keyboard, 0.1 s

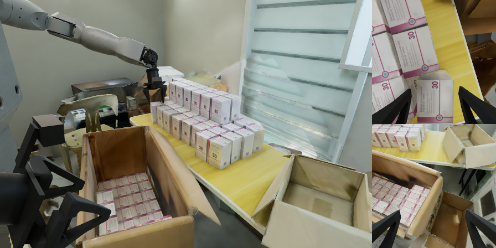R -144 238 263, 61 53 59, 69 1 -72, 89. L -143 349 1057, 12 93 -36, -95 1 -30, 63. Camera 457, 0 40 91, 100 0 0

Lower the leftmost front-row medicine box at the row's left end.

R> x1 L> d1 f3 s1
